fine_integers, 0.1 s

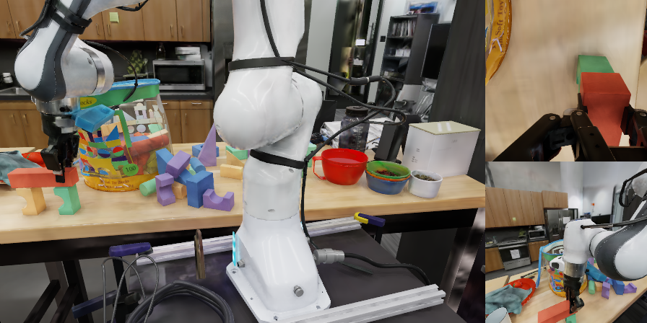R 308 429 102, 3 13 -99, -97 25 0, 32. Camera -494 203 421, 89 -26 -37, -28 -96 0
30757,42938,10187,-18550,23963,1301,3206

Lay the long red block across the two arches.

30733,42928,10340,-18526,23952,1274,0
